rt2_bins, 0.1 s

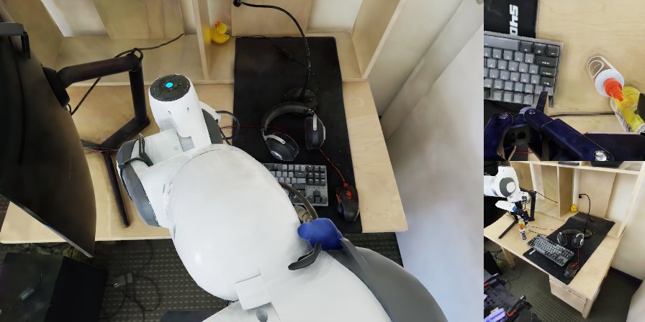R 519 215 181, 2 1 -100, -9 100 1, 89. Camera 167 87 936, 45 0 -89, 0 -100 0

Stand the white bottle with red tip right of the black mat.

0 129 133 128 128 128 128 0
